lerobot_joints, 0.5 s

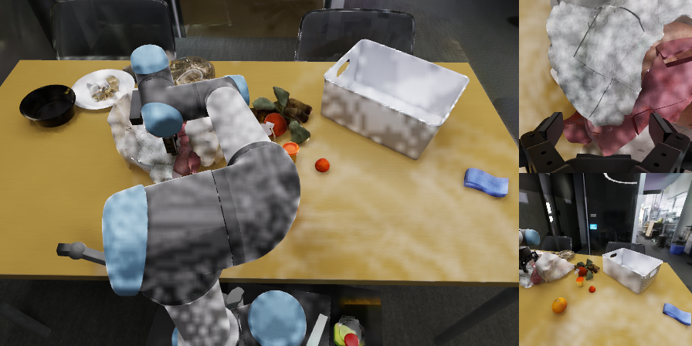R joints -155 -86 105 -116 -92 -79, 428 344 131, 13 3 -99, 96 25 14, 85. Camera -214 -2 852, 61 10 -78, 16 -99 -1
{"j1.pos": -154.7, "j2.pos": -86.0, "j3.pos": 104.5, "j4.pos": -116.4, "j5.pos": -91.5, "j6.pos": -79.2, "grip.pos": 100}

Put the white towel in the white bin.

{"j1.pos": -154.1, "j2.pos": -85.3, "j3.pos": 106.2, "j4.pos": -118.8, "j5.pos": -91.7, "j6.pos": -77.6, "grip.pos": 100}
